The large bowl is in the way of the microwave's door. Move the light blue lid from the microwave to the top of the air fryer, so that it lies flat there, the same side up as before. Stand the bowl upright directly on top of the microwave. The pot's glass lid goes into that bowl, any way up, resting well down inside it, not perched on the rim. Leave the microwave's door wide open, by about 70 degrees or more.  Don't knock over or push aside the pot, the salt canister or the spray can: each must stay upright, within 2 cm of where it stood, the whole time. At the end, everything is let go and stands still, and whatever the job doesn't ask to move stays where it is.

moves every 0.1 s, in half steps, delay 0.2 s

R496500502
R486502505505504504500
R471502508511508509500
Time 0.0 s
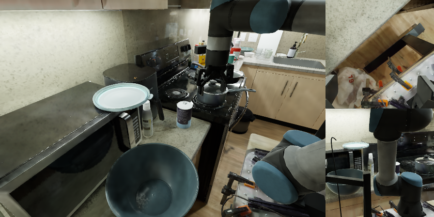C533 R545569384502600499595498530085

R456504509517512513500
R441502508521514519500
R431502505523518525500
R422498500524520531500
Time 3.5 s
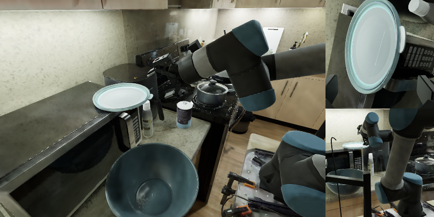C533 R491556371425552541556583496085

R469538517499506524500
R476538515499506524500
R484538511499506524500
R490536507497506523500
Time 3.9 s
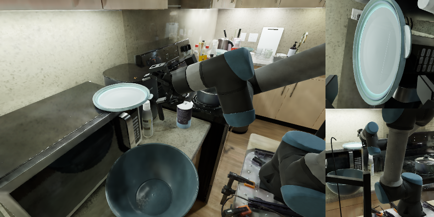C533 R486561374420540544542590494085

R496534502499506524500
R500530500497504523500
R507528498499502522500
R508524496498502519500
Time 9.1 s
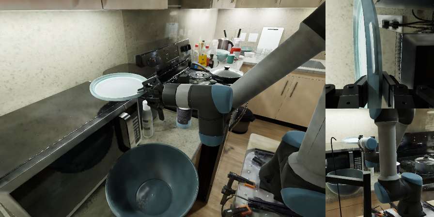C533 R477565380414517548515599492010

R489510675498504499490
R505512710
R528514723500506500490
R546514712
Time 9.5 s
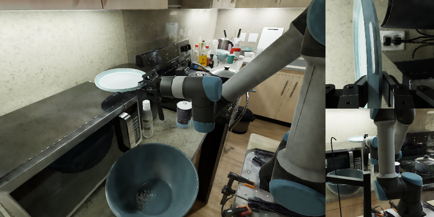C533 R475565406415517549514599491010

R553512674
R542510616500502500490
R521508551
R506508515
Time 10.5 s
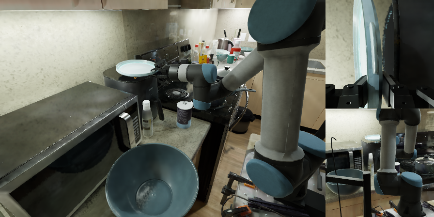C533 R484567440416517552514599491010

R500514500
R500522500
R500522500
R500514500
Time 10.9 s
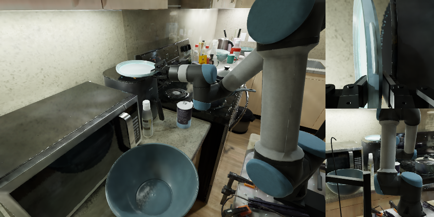C533 R484569440416517552514599491010

R500510500
R501510498
R501510498
R501508498
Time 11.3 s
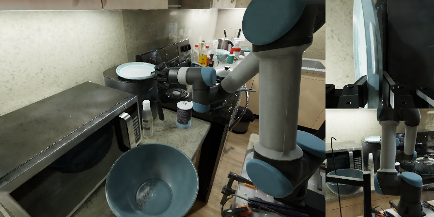C533 R484571441416517552514599491010

R501506498500500500535
R501504498500500500535
R501502498500500500535
R500502500498500499523
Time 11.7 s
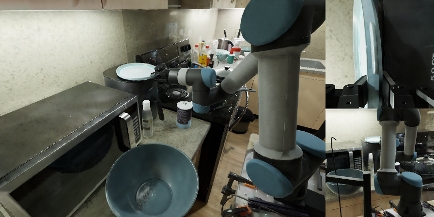C533 R484572440416516552514599491022

R500502500498500499510
hold
hold
hold
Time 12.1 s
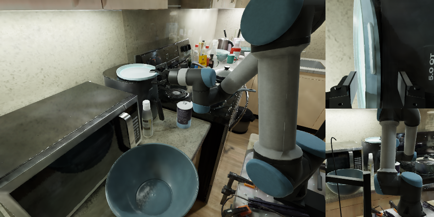C533 R484572441416517551514598490045

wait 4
R510500493500500500519
R521500486500500500519
R529500482500500500519
R528496484502500501525
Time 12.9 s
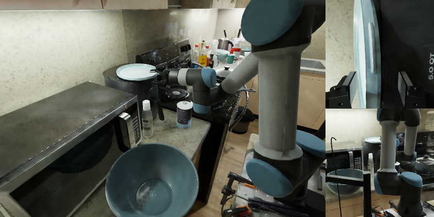C533 R485572439416517551514598490059

R524496485502500501520
R523496487500500500519
R517496491500500500506
R516492492493498487500
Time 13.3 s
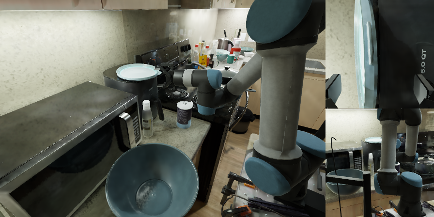C533 R490572437416517552514599490084

R515488491487496475500
R516482489481494465500
R513480490481494465500
R510476493481496465500
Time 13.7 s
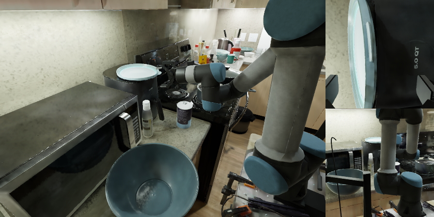C533 R493571435418531548527595484084

R512474494480496464500
R512474494480494464500
R512474494480494464500
R505482496490496477500
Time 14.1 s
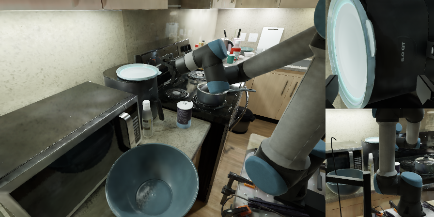C533 R495567433427555540548583472084

R501488498497498490500
R497496500
hold
hold
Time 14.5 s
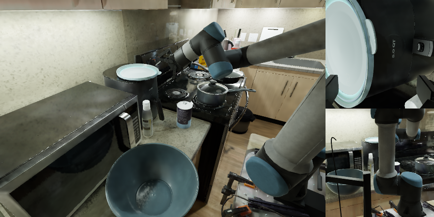C533 R496565433432564536557577470084

R495506481498498499500
R485524428493492492500
R476552351485484483500
R480580276481476473500
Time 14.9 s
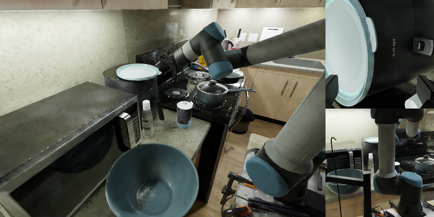C533 R495567429432565534558576470084

R503602223480470464500
R513572309488478476500
R539578301489476471500
R573590284491472466500
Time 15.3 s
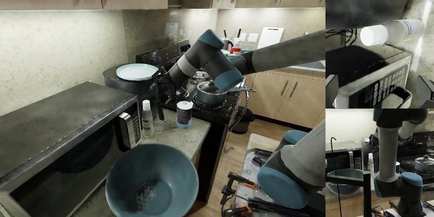C533 R494582387442580515575560473084

R565578303492474468500
R587576327498474470500
R607578340499474469500
R645598308502466461500
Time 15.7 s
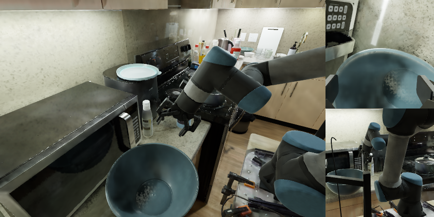C533 R504594358455589505587545482084

R625574367504474468500
R584548421503482480500
R541522466502492491500
R512508491
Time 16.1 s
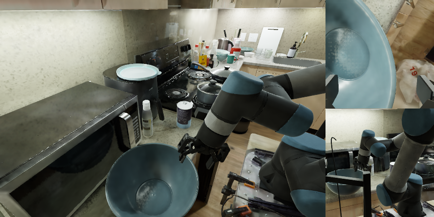C533 R527608330474596500596526500084

R503502500
hold
hold
hold
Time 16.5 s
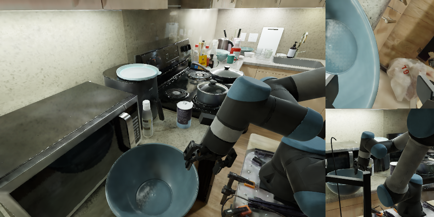C533 R528609329474597500597526501084

hold
R497512500498500499484
R494520501498500499484
R490528503500500500468
R490528503500500500483
R492530501501500498478
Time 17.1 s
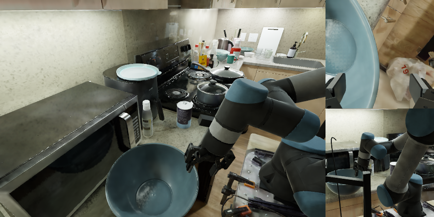C533 R527612329474597499597526501067

R493532500500500497492
R493532500500500500494
R493530500
R494528501
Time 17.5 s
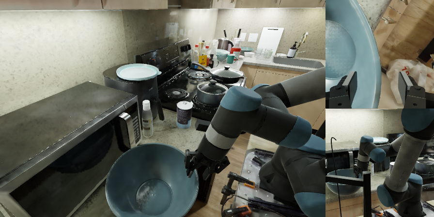C533 R526617329475597500597525501045

R496520499
R497514500
R497510500
R497512500
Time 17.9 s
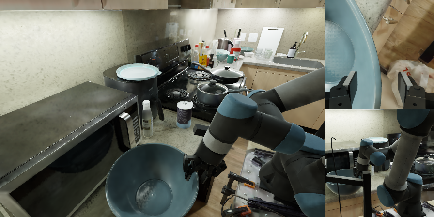C533 R525620329474597500597526501045

R498512499
R500508500501500498460
R500504500501500498460
R500502500500500500460
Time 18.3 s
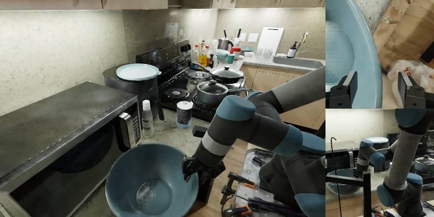C533 R524622329474597500597526501044

R498500499498500499472
R500500500500500500488
R500500500500500500494
R500500500500500500494
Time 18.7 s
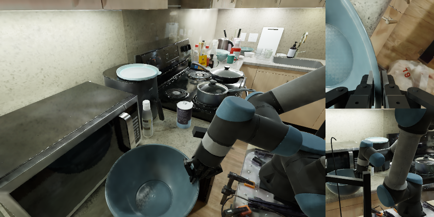C533 R524622329475597500597525501006

R500500500500500500494
hold
hold
hold
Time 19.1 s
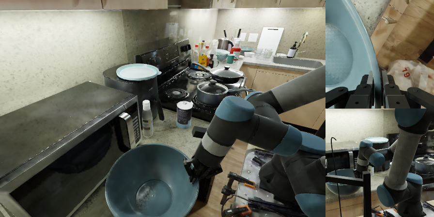C533 R524622329475597500597525501006

hold
R505488496
R509478495
R512470491
R510468493
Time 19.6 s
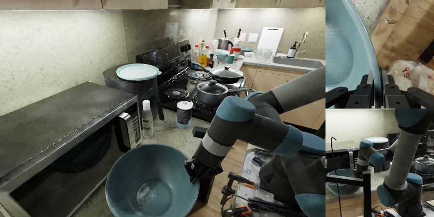C533 R526621329475597500597525501006

R510468493
R505476496
R501488498
R497496500
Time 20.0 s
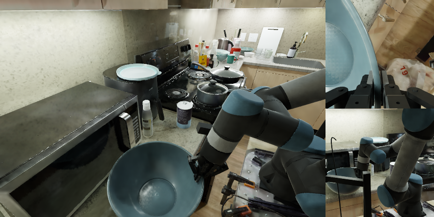C533 R528616327475597500597525501006

R497496500
R497496500
R497496500
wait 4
R496492499
R491468495500502500494
R483434492
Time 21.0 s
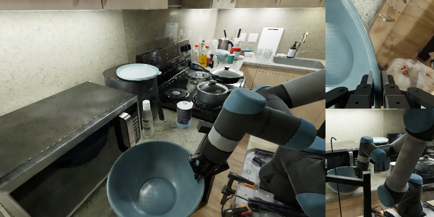C533 R527616327475597500597525501006

R483398487500506500494
R486370479500506500494
R498346473500508500494
R513332467500506500494
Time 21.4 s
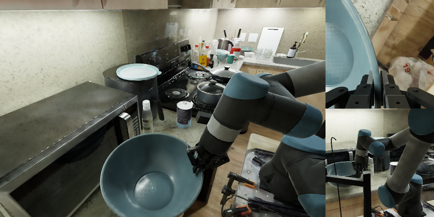C533 R525600325475597501597525498006

R531326466500508500494
R548330464500508500494
R560344468500508500494
R565368472
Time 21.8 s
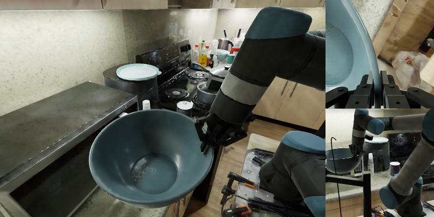C533 R529569319475597502597525493006

R559398479500504500494
R540436488
R519472495
R504496498
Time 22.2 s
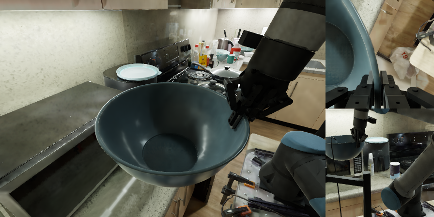C533 R539549315475597503596525491006

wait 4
R490498503
R459486511500504500494
R413470524500506500494
R367458539500510500494
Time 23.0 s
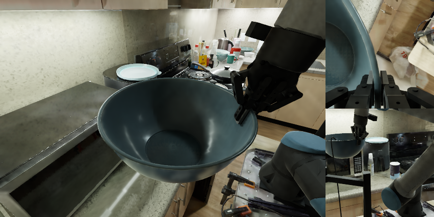C533 R536547316475597503596525490006

R330458554498510499494
R299466568498512499494
R280482583500514500494
R274498594500514500494
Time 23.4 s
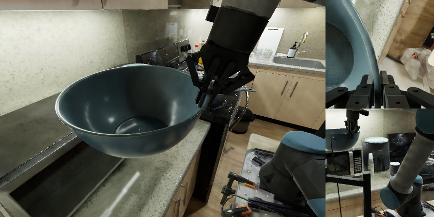C533 R510540324475597504596525484006

R284518601500514500494
R302532600500512500494
R333542593500512500494
R370540577500508500494
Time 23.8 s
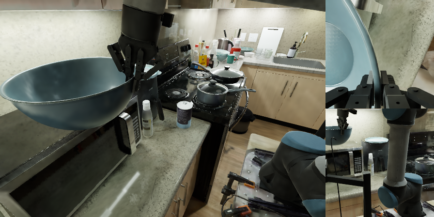C533 R472542340476597506594525476006

R420530552
R462516524
R490506507
R498502503
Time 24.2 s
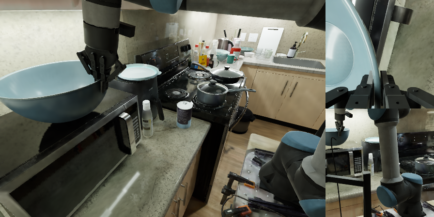C533 R454547351476597507593525473006

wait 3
R499510502
R499518502
R500524500
R500518500
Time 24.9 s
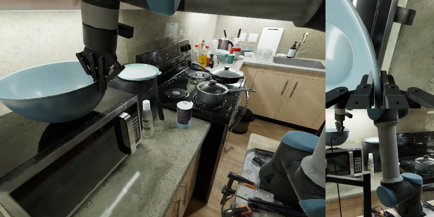C533 R454549351475597507593525473006

R500514500
R500510500
R501512498
R503512500
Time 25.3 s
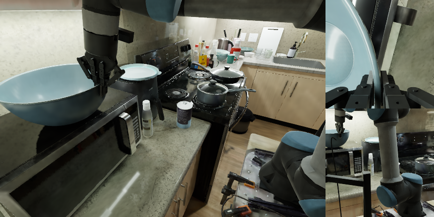C533 R454550351475597507593526473006

R503510500
R503508500500502500539
R501504498500502500539
R501502498500502500539
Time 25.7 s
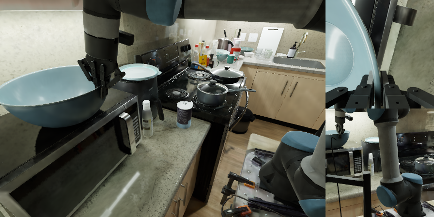C533 R454552351475597507593526473006

R501500498498500499526
R503502500498500499513
hold
hold
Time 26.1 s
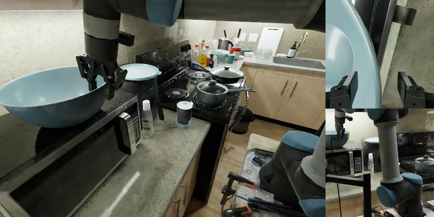C533 R454552351476597507593525472045

hold
hold
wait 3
R503488500500500500520
R506476499500500500520
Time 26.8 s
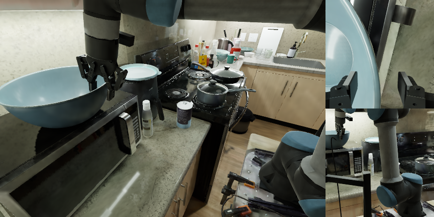C533 R454552351476597507593525472045

R504476498500500500519
R505474496502500501527
R507470498502500501520
R506472499502500501519
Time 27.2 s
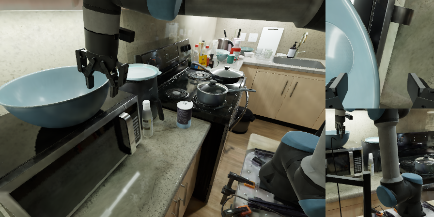C533 R455549351476597507593525472066

R503484500500500500506
R500494500
hold
hold
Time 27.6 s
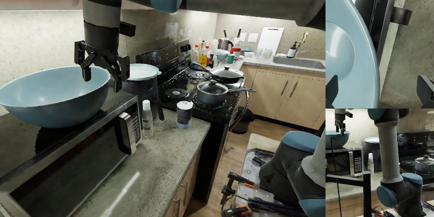C533 R456546350476597507593525472085

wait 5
R520492507504496501500
R572470528513486503500
R636450549528474504500
R680444558536466502500
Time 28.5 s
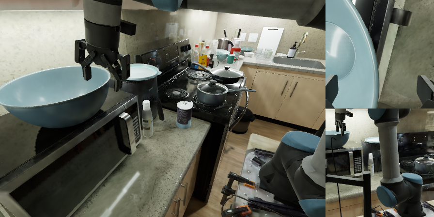C533 R459544352475596509593526475085

R678456551537468501500
R631476533527476498500
R565492514514490498500
R516502502
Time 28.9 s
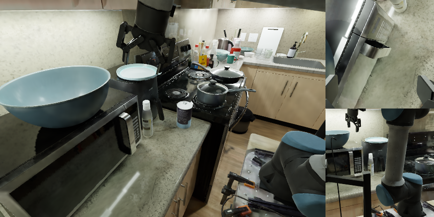C533 R489536361471593524595530499085

R500504500
R500504500
R500504500
R500504500
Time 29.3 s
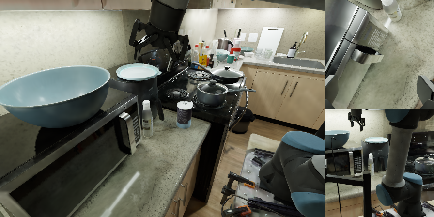C533 R491536362471592525596529501085

R500504500
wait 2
R498506509
R493516532
R490530568503498502500
R488544607506498502500
R496558643510500503500
R507568674513500503500
R526580699516500502500
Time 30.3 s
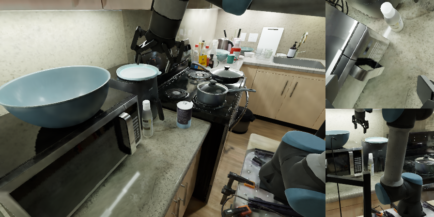C533 R489542378470591528595530503085

R548586716518500499500
R578592724522502497500
R608594724524502495500
R637594716526502492500
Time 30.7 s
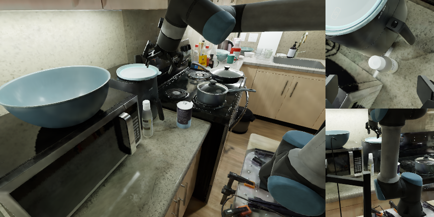C533 R497557416470587539595530506085

R659592700526502489500
R679588678527504485500
R690582650525504484500
R694574621525504481500
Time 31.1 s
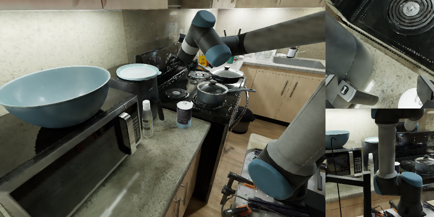C533 R524573452475581553597524509085

R689566595522504481500
R676556570519504479500
R655548548515506481500
R628538530513504483500
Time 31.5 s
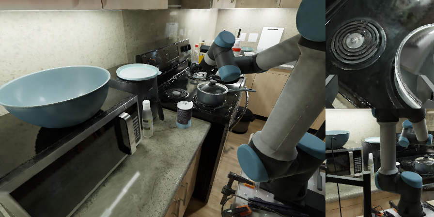C533 R558585472486574565599511508085

R596528516510504487500
R560516508506502492500
R526508502
R506504502
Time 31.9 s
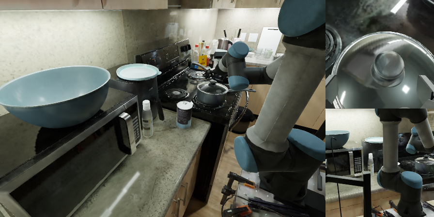C533 R577590476495571571600501506085

hold
hold
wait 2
R500508510500500500486
R503514520500500500486
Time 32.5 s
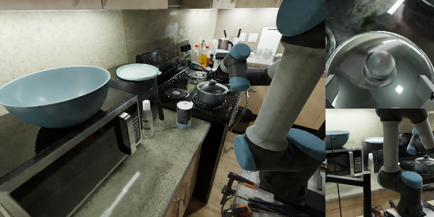C533 R578590476495571571600501506085

R504518528500500500487
R502516530
R501510521
R500510520500500500495
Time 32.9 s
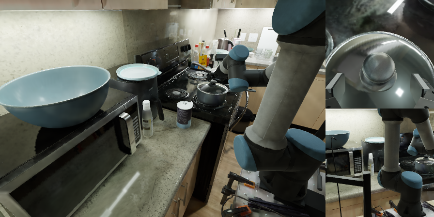C533 R578594480495571571600501506071

R500512520500500500495
R499520527
R499520527
R501518526
